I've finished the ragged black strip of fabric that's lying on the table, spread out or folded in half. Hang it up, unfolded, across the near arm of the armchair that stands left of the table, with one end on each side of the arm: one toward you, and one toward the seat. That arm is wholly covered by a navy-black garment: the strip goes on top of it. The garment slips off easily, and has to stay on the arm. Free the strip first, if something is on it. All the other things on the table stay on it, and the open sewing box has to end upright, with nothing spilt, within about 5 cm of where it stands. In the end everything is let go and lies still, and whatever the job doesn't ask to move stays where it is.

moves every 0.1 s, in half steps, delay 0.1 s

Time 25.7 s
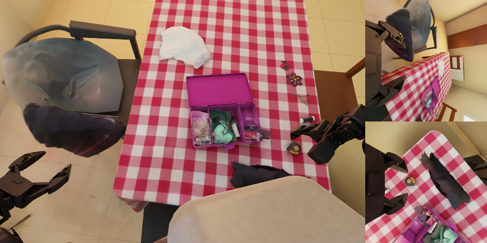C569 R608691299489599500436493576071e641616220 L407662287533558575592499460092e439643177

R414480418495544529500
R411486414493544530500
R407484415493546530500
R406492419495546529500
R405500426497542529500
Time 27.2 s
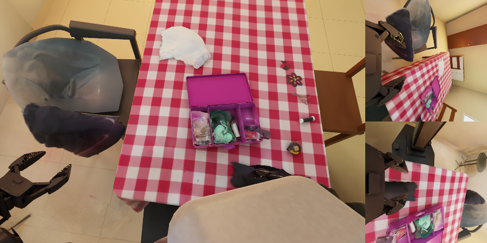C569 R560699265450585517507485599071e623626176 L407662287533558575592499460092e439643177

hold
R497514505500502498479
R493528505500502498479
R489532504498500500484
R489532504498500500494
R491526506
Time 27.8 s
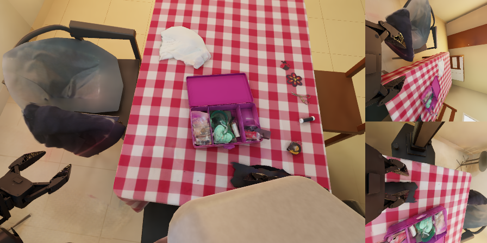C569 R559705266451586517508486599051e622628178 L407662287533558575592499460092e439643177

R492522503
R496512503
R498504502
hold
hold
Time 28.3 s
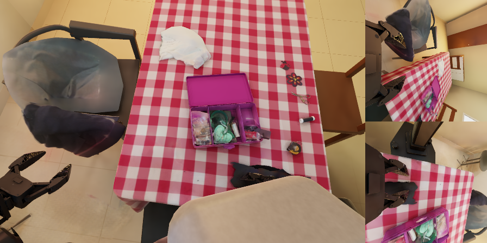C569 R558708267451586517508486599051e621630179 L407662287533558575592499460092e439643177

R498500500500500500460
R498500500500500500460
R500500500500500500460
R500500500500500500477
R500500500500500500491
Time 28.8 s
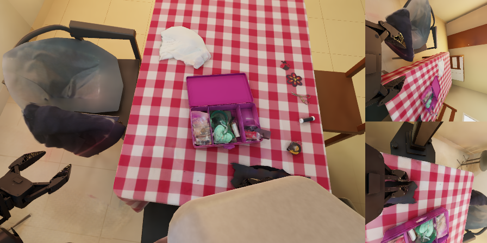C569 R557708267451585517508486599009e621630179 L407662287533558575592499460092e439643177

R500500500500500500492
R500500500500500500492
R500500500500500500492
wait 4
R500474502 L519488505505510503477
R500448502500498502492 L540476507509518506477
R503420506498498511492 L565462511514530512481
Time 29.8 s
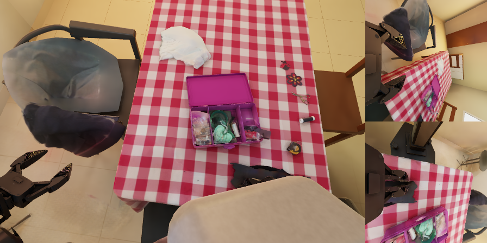C569 R557703267450585516508486599009e621630179 L411659288536556574589503454078e439643176

R507406507495498517492 L581452512519536515492e484478477
R515396516495500519492 L594444516521542516500e471474477
R516394520493500519492 L600446512520546519500
R521388529494500521492 L604440516522548518500
R527382536494498523492 L605438518524548518500
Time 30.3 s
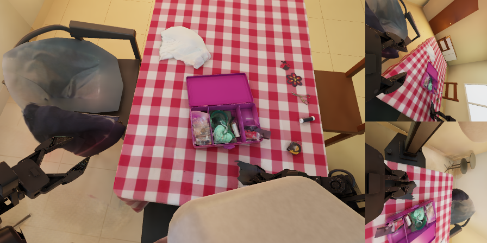C569 R560678269435575508508496600009e624629182 L435645292556550567564526428070e433640176

R534380545494498525492 L605438520524550518500e440488527
R538380552492498526492 L609440517524550518500e430488539
R540378552492500526492e544488575 L610444515524548520500
R537374550494500525492e554470572 L613442516524548518500
R536374540496500521492 L615444518524550518500
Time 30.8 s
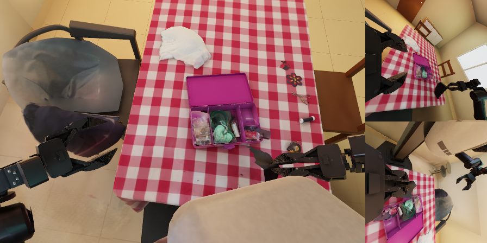C569 R568647279418557501506507600009e630630197 L462630296573548549523550417070e418637189

R528372532496500521492 L617446518526550520500
R519368527498500521492 L621450515526550520500
R514366524498502521492e543446547 L620454513524550520500
R465404529500506512492e536450544 L618456513524550520500
R419448537499512504492 L619458515524548520500
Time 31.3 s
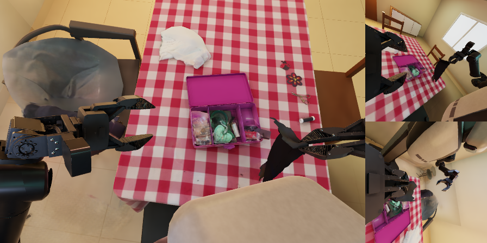C569 R569616286409541502508513599010e637623211 L492617301581552526479568430070e402629219

R395476527500508502492 L614462514522546518500
R439490513 L569478508515528514500
R441496511502500500492 L573476509515530514500
R438498517500504500492 L588470513517536515500
R439496509 L600462512519540513500
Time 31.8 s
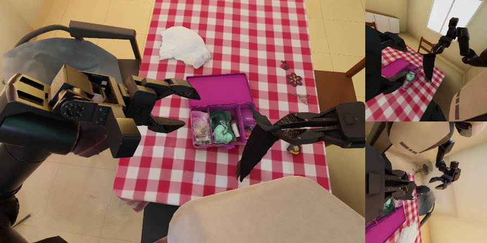C569 R550614292409541507514514598010e638622222 L514610304579561509450572452070e404617251

R467496506 L579468510516530509500
R487496498 L561474509511522506500
L531486505505512503500
L511496502
hold
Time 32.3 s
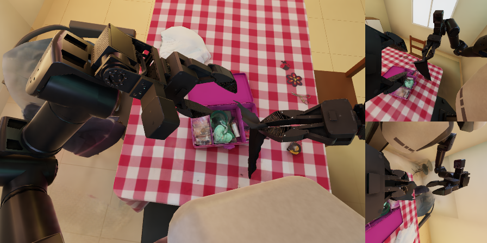C569 R546613293409541507513513598010e636623227 L527605305576565501439572468070e417616269

hold
hold
hold
hold
hold
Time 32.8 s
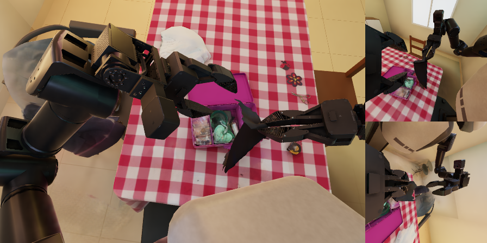C569 R546613293409541507513513598010e636623227 L527605305576565501439572468070e418616269

hold
hold
hold
hold
hold
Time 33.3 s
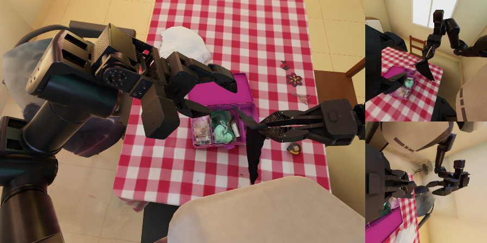C569 R546613293409541507513513598010e636623227 L527605305576565501439572468070e418616269

hold
hold
hold
hold
hold
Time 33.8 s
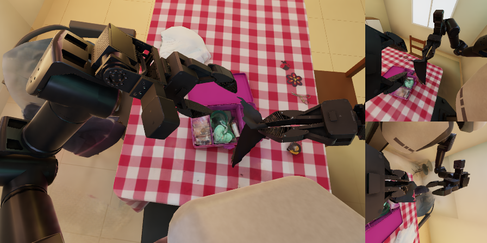C569 R546613293409541507513513598010e636623227 L527605305576565501439572468070e418616269

hold
hold
hold
hold
hold
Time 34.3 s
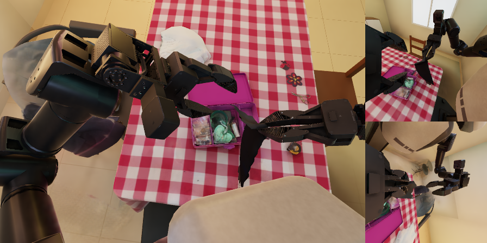C569 R546613293409541507513513598010e636623227 L527605305576565501439572468070e418616269

hold
hold
hold
hold
hold
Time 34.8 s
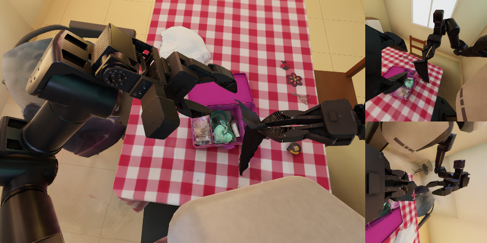C569 R546613293409541507513513598010e636623227 L527605305576565501439572468070e418616269

hold
hold
hold
hold
hold
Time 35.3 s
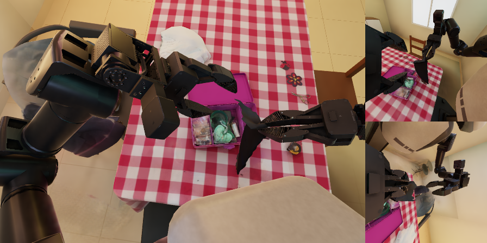C569 R546613293409541507513513598010e636623227 L527605305576565501439572468070e419616269

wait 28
L518514501
L537530501
L554546496
L560552497
L560550495
L556546496
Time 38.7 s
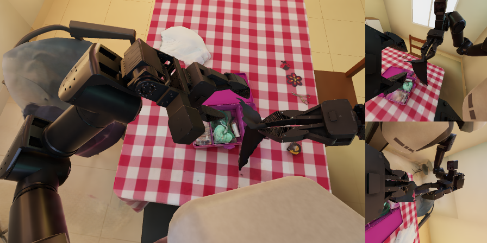C569 R546613293409541507513513598010e636623227 L539616306576565502439573468070e424620271

L548540497
L544536496
L526518497
L509504496
hold
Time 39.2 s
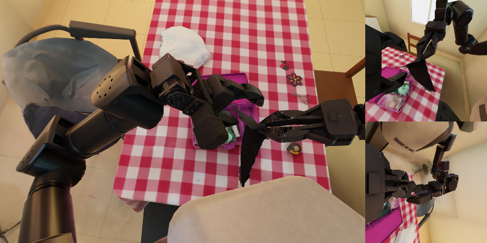C569 R546613293409541507513513598010e636623227 L547623306576565501439572468070e430624272

hold
L500498500502500500460
L500498500502500500460
L502498498500500500460
L500498500500500500460
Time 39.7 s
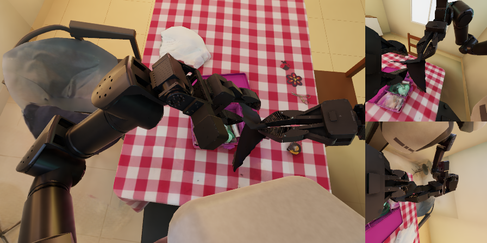C569 R546613293409541507513513598010e636623227 L547623306576565501439572468032e430624272

L500498500500500500468
L500498500500500500480
L502500500500500500493
L500500500500500500494
L500500500500500500494
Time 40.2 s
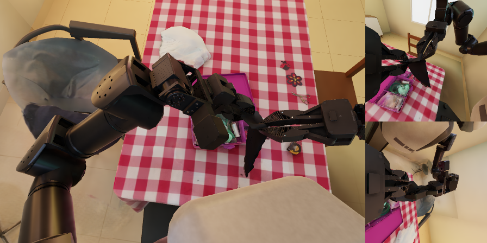C569 R546613293409541507513513598009e636623227 L547622306576565501439572468007e430624272

hold
hold
hold
hold
R500500500500502502537
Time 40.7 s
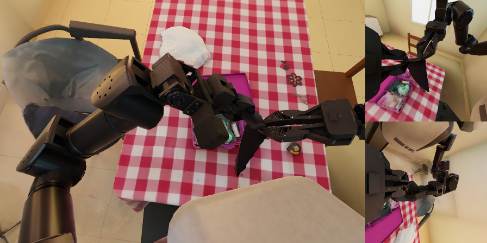C569 R546613293409541507513513598009e636623227 L547622306576565501439572468007e430624272

R500500500500502502537
R500502502500500500530
R500502502500500498513
hold
hold
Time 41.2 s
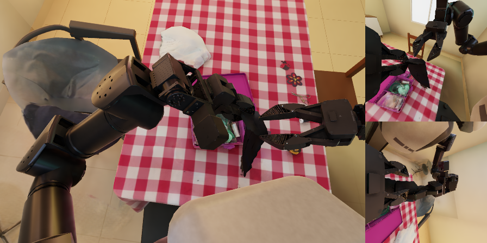C569 R546613293409540507513513598045e636623227 L547623306576565501439572468007e430624272

hold
hold
R520492498
R542482496
R565476498 L478500512504492499494
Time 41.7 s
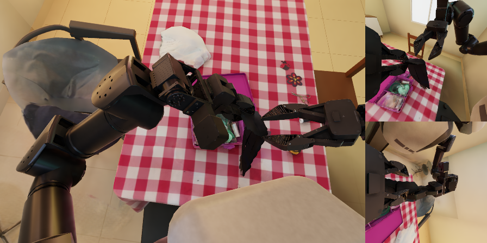C569 R549611292409540506513513598045e637622224 L547623306576565501439572468007e428624270

R577474496 L454498525506484501494
R582482493 L422500541509476503494
R584488491 L403498550511470504494
R585500489 L387500559513466504494
R585506487 L381498560515464503494
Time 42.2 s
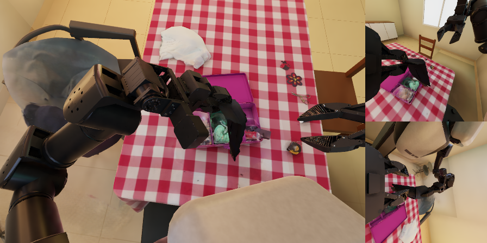C569 R570607289409541506512512598045e640618216 L527622316572565523445574462007e416623262

R583510485 L373500564513462506494
R581510485 L375500561513462506494
R567508488e509480458 L375502559513464506494
R553506490e511472461 L376506557511466506494
R530506495 L374510557509466506494
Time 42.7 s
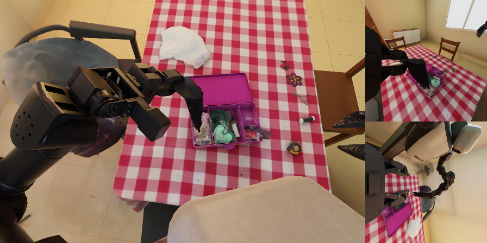C569 R587609286409541507513512598045e641616207 L496622333557563552456577454007e401617246

R509504496 L374512555510466508494
L372514556510466508494
Re509474484 L371516554508468509494
Re513468481 L369520552506470509494
R502504500 L369522552506470509494
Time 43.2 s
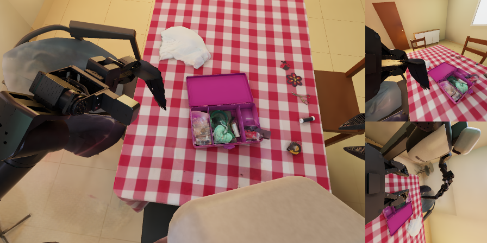C569 R589609285409541507513513598045e643613204 L464625347535561571464579450007e393611235

R500500502 L369524550504470509494
L370524548504472509494
Re508474486 L371524550504472511494
Re509472484 L372528547504472511494
L378538542504474509494
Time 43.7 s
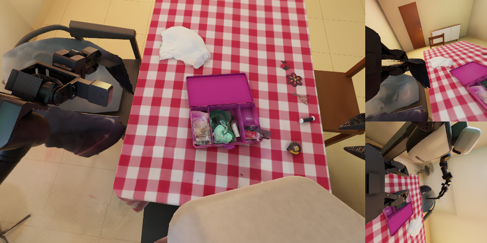C569 R589610285409541507513513598045e644610202 L432630360511559580471578445007e391609230

L380546536503476508494
L387560528503478506494
L392570523503480504494
Re506480489 L405582513500484502494
Re506478489 L410586508500486502494
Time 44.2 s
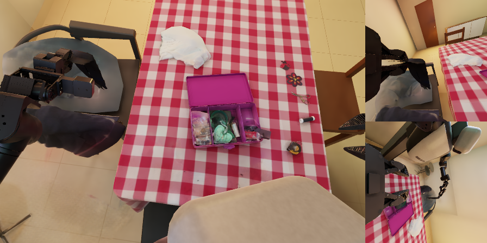C569 R589609286409540507513512598045e644608202 L404644367493556582477580444007e392612229

L419594500500488502494
L424598497502490500494
L428600493502492500494
L427598491500490500494
L437590477500492500494
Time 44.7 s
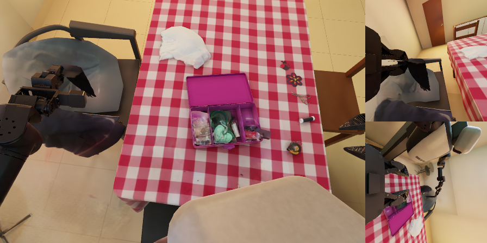C569 R589610286409541507513513598045e645606201 L385668367486554583482581444007e394618226

Re504482491 L447580467504494499494
Re504482491 L454570449
L464562435502496500494
L473548432504498499494
L479544431504500499494
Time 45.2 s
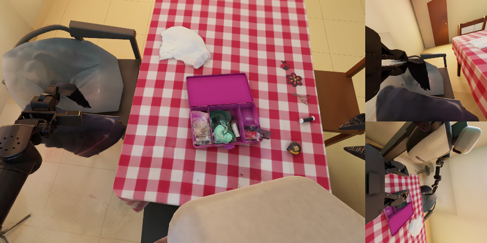C569 R589609286409541507513513598045e645604200 L375683355483550585484583447007e396621219

L485540429504500501494
L487536429504500501494e506506444
L491532428506500499494
Re503484493 L491526428508500499494
Re503484491 L495528430508500499494
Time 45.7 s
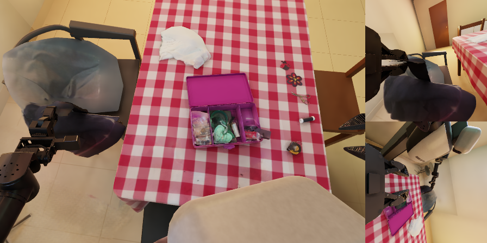C569 R589609286409540507513512598045e645603200 L372691338484545588484587453007e397622206

L498532431508500499494
L499542437508500499494
L496548442508500501494
L495556448506498501494
L498560454506498499494
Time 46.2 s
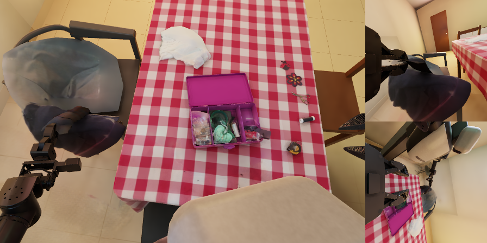C569 R589610286409541507513513598045e646602199 L372700324483537592484591461007e401625198

L500556465508500499494
L499556472508500499494
Re503488493 L498556478506500499494
Re503486493 L501554482506500499494
L500550488506500499494
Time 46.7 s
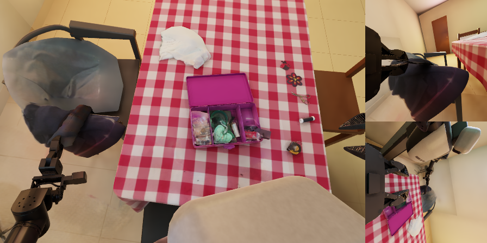C569 R589609286409541507513513598045e646601199 L371713317484529594484594468007e406632200

L500548490506500499494
L499530494
L502514498
hold
hold
